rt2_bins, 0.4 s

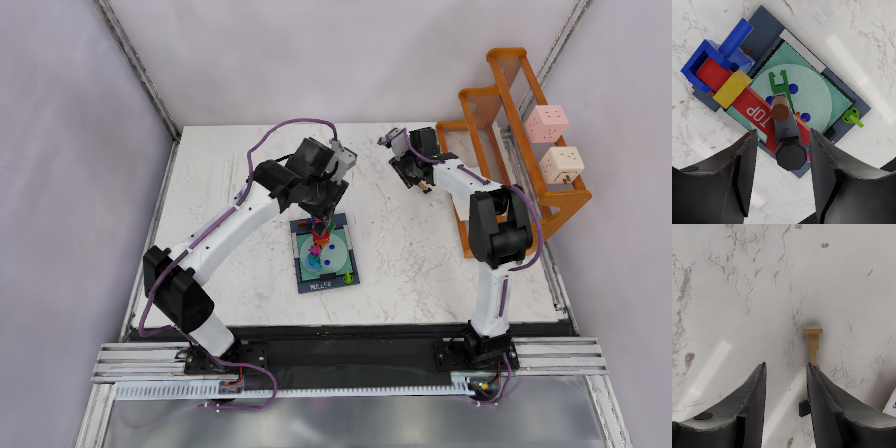R 510 -185 64, 62 20 -76, 58 -77 27, 28. L 304 58 212, 43 -37 -82, -64 -77 1, 36. Camera -167 28 953, 50 0 -87, -1 -100 -1

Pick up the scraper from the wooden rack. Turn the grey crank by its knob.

0 137 123 126 124 131 128 170 128 128 127 128 129 129 147
